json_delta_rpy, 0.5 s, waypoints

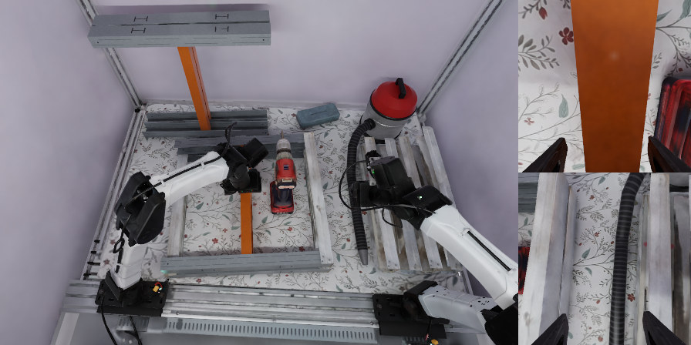R 294 -260 177, 56 12 -82, 14 -99 -5, 69. L 328 90 74, 15 -9 -98, 9 -99 10, 71. Camera -99 15 955, 49 3 -87, 5 -100 -1

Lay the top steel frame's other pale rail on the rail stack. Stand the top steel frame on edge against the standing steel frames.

{"right": {"position": {"x": 6.3, "y": 121.9, "z": -37.6}, "rotation": {"roll": 4.5, "pitch": -9.5, "yaw": -2.9}, "grip": 0.74}, "left": {"grip": 0.73}}
